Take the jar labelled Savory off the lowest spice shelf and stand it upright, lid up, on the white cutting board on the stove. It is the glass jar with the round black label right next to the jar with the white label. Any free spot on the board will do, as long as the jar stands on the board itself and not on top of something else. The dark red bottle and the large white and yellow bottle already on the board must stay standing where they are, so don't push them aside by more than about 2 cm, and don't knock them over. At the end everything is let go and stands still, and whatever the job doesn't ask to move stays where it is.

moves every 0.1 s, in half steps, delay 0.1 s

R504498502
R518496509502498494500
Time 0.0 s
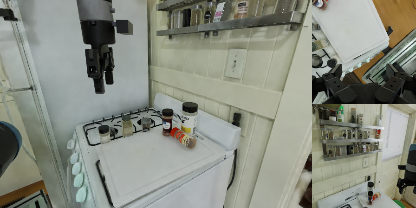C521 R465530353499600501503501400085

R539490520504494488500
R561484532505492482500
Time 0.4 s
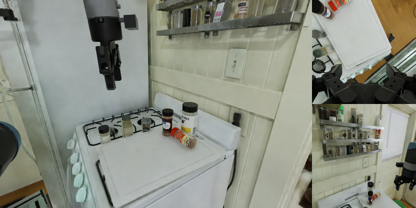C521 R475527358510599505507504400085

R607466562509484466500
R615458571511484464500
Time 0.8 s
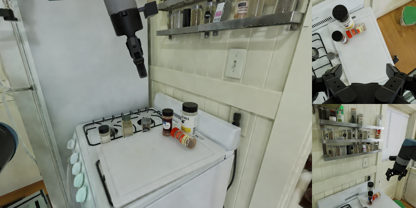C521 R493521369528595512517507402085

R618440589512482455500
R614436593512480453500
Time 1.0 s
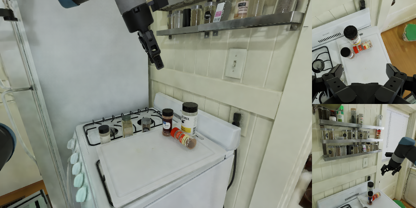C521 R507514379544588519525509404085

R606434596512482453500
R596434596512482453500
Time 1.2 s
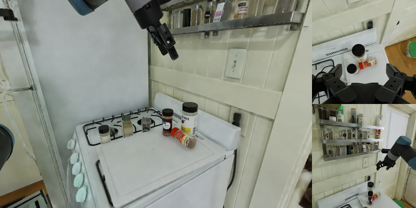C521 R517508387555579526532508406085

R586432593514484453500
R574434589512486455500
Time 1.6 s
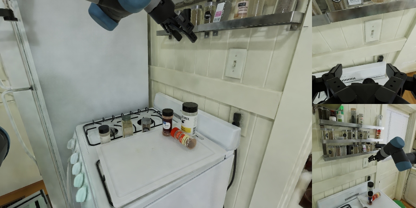C521 R530496402571561536541506409085

R539450568511490464500
R530456559511490468500
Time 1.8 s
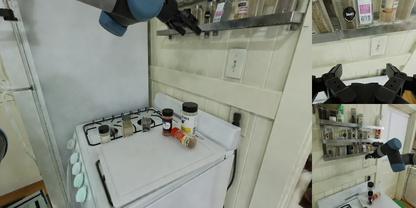C521 R534491409576550541545504411085

R522464551509492472500
R516472539507494478500
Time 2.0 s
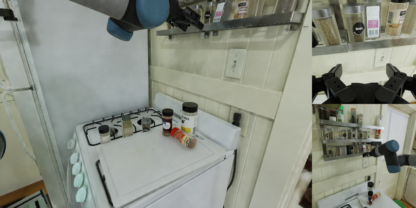C521 R537486414580540545548502412085

R509482530503496484500
R505490518502498490500
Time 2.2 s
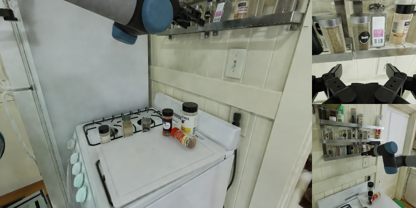C521 R538484417582534547550501413085

R502498508
hold
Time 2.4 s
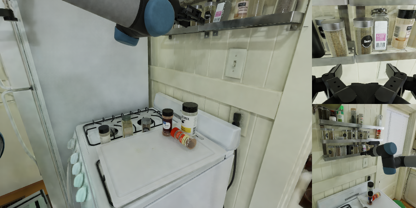C521 R538482419582531548550500413085

R500504500
R500504500
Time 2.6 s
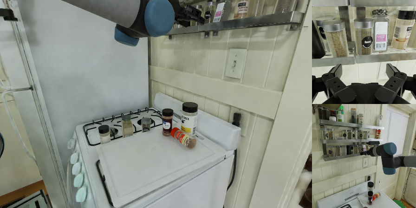C521 R539483419582531548550500414085

R500504500
R500504500
R500504500
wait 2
R506496504500500502468
R510488506500500502468
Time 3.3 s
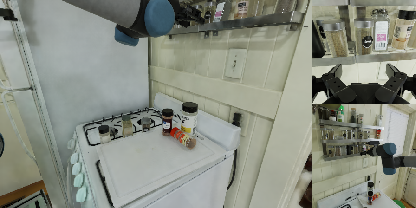C521 R539483419582531548550500414084

R523472513500500500470
R529462515502500500486
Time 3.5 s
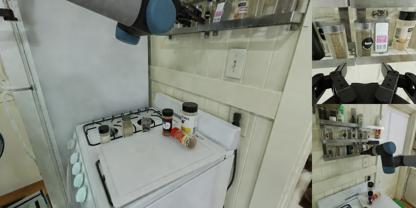C521 R540481420582531548550500414060

R537460520
R537466520
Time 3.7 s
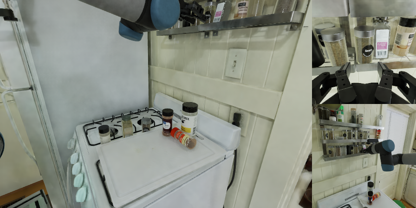C521 R542478421582531548550500414053

R537472520
R535472519
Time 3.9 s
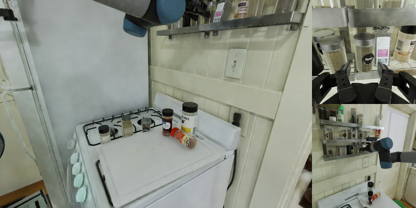C521 R546475423582531548550500414053

R531476515
R527478513
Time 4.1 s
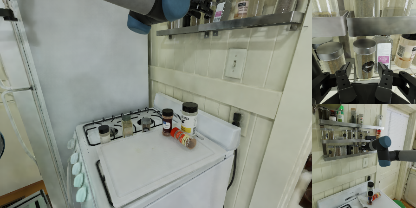C521 R549473425582531548550500414053

R520486509
R514488507
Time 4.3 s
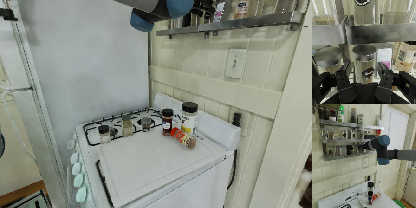C521 R551472426582531548550500414053

R510492504
R506492502
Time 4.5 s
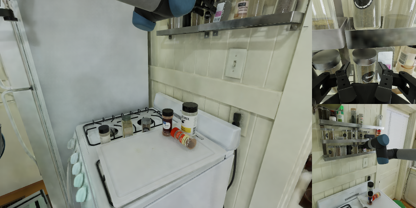C521 R552471427582531548550500414053

R504496500
R502496500
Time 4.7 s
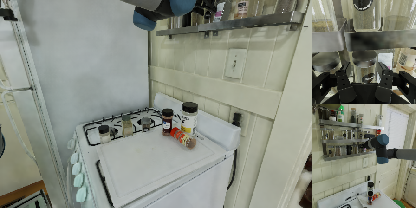C521 R552470427582531548550500414053

hold
hold
R502498500500500500460
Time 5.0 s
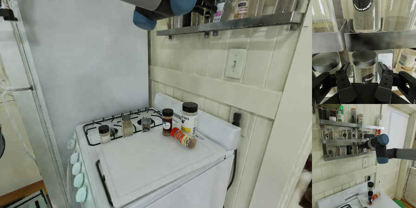C521 R552470427582531548550500414053

R502498500500500500460
R500498500500500500460
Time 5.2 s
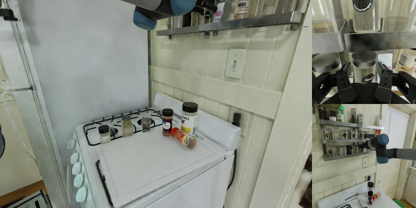C521 R553470427582531548550500414041

R500498500500500500460
R500492500500500500460
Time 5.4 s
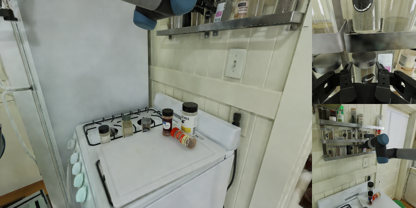C521 R553470427582531548550500414041

R500484500500500500460
R500476500
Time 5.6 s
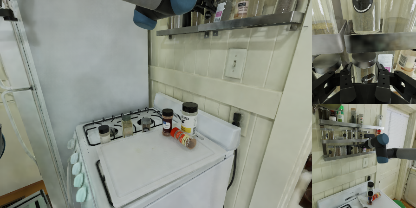C521 R553469427582531548550500414041

R498472500
R498474498
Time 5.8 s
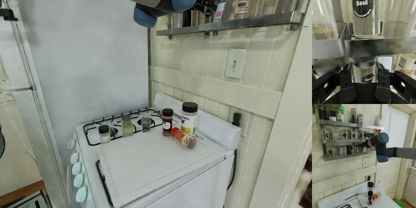C521 R553468427582531548550500414041

R498480498
R498486498
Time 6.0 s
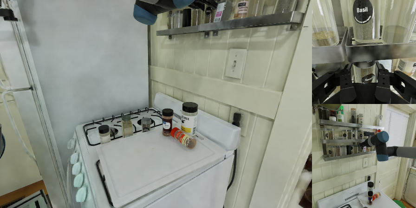C521 R553466427582532548550500414041

R498490498
R498492498
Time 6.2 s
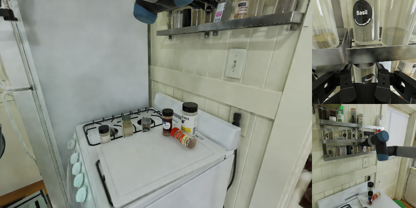C521 R553466427582532548550500414041

R496494498
R498494500
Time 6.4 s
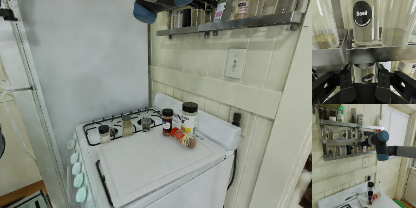C521 R553466427582531548550500414041

hold
hold
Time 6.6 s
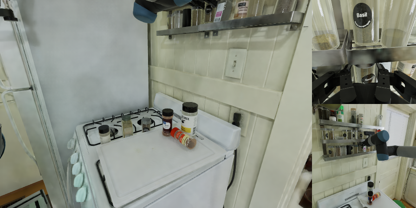C521 R553465427582531548550500414041

hold
hold
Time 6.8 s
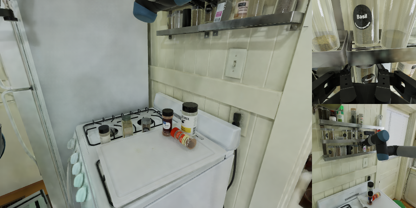C521 R553465427582531548550500414041

R473502483
R418502443
R366508409
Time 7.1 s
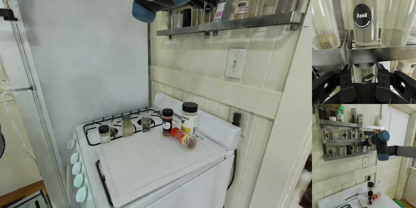C521 R550465425582531548550500414041

R374510415
R432508453
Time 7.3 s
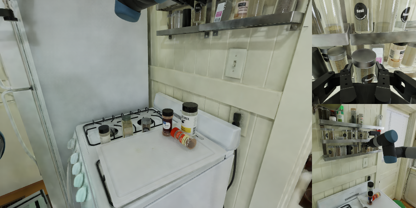C521 R534466415582531548550500414041

R481504487
hold
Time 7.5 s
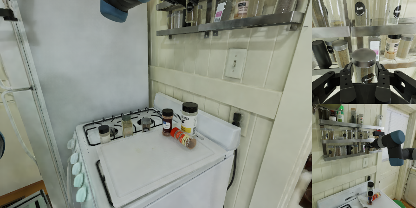C521 R532466413582531548550500414041

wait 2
R504516498
R516550491496496500490
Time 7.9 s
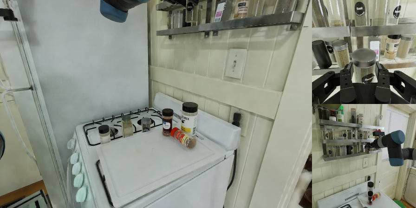C521 R532466413582531548550500414041

R527600479494490502490
R534650463492484504490
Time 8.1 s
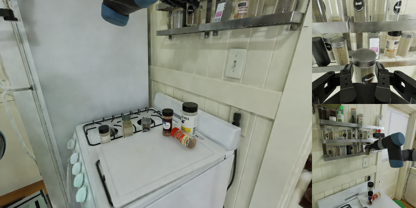C521 R533471412581531549551500414041

R530688447492480506490
R515710429494476506490
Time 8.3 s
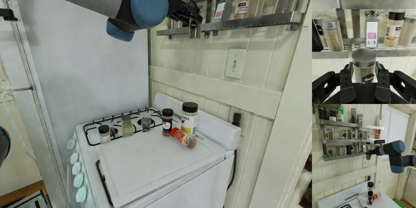C521 R537490407577534553557498418041

R490716414496474504490
R460708406498472504490
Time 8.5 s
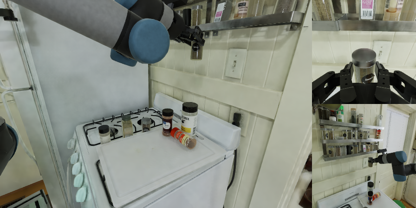C521 R537504402573536558562498422041

R432690407500472502490
R406662414502474500490
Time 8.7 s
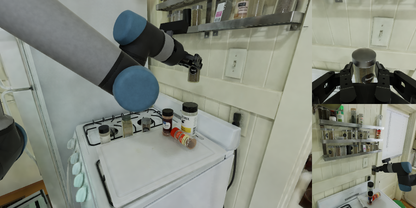C521 R533523393568537564569498428041

R391630424506476498490
R385596441508480498490
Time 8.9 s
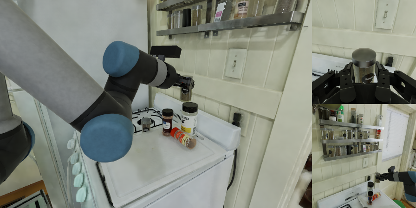C521 R521540384561535571576499435041

R396566456508482498490
R417542471506488498490
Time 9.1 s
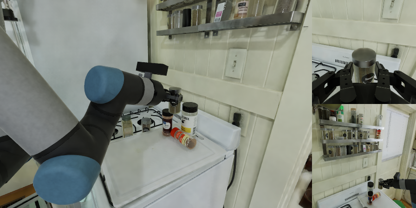C521 R511547379557533575580500440041

R447522484504492498490
R476510495
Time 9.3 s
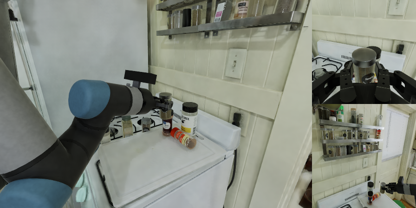C521 R506549378555532577581500442041

R494502498
hold
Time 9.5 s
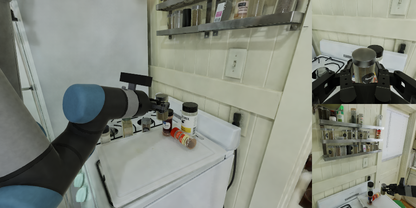C521 R505549377555531578582500442041

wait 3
R500508500
R502524502496494502490
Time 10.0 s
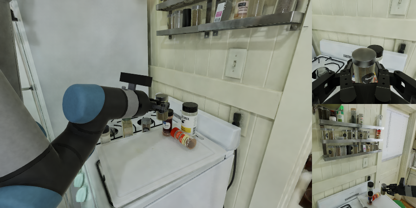C521 R505549377555531578582500442041

R506548502494486502490
R506566504492478502490
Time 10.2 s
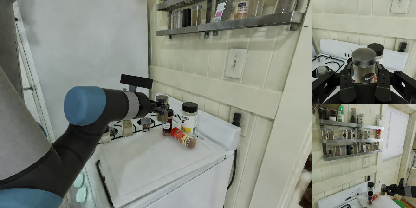C521 R505552377553532578583500444041

R506580502494474502490
R504584502494472502490
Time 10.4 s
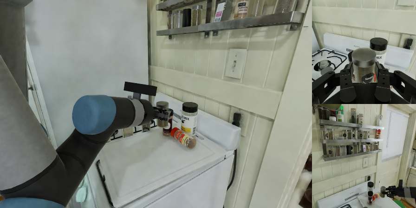C521 R505560378545535582588499452041

R502584500498472500490
R500578498502474500490
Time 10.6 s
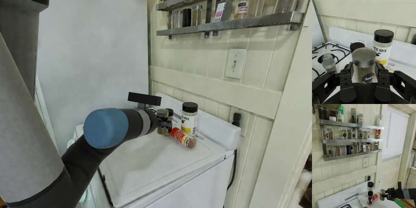C521 R505566378539536585591500458041

R500568496508478498490
R500556496508482498490
